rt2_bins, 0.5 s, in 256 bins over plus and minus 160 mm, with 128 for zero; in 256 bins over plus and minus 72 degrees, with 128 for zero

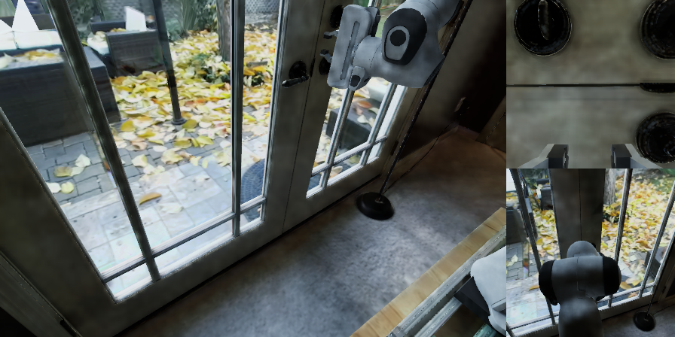R 624 -107 260, 98 20 1, 1 1 -100, 31. Camera 69 495 442, 65 -44 -62, -54 -84 3

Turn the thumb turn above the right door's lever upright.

0 135 51 157 128 128 115 149
